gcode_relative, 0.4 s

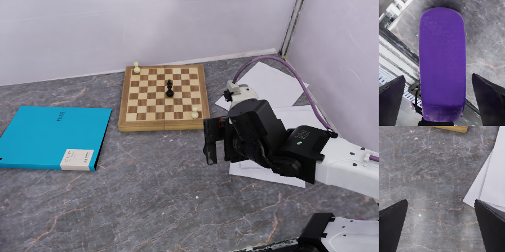R 257 -161 153, 78 16 -60, 10 -99 -13, 90. L 149 465 160, 17 20 -97, 77 -64 0, 87. Camera -116 14 717, 62 -15 -77, -22 -98 1

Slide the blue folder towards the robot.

T2 G91 G1 X-5.4 Y-5.4 Z6.5 A-1.3 B1.2 C-0.1 S87.9
